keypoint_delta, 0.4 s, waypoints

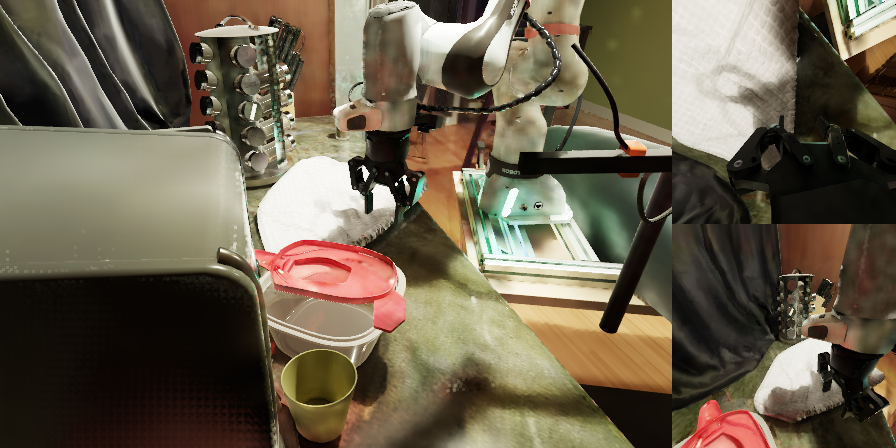R 83 395 697, 1 100 1, 82 0 -58, 59. Camera 455, 0 51 86, 100 1 0

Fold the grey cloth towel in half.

R486518489494499501503499497
